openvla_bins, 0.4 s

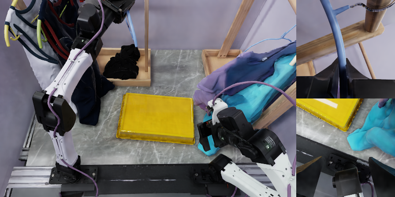R 240 142 784, -24 -7 97, 92 -33 21, 87. L -69 -362 774, 50 -83 26, 19 -19 -96, 9. Camera 963, 1 -52 -86

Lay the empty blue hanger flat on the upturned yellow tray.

128 128 128 128 128 128 255 130 128 110 131 128 127 0
